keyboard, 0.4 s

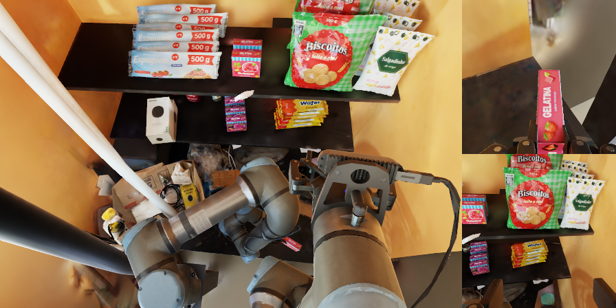R 162 438 177, 24 58 78, 97 -11 -22, 88. L 192 1330 130, 66 63 -40, -52 0 -85, 25. Camera 1462, -5 92 40, 100 5 0

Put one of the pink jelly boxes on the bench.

L> f35 x1
